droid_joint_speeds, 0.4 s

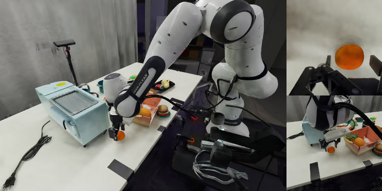R joints 54 28 -24 -123 21 148 9, 495 272 34, 0 0 -100, -8 100 1, 77. Camera 163 689 598, 36 -78 -52, -91 -42 0

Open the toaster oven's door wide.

[0.03, -0.07, -0.05, -0.01, -0.05, -0.06, 0.03, 0.13]
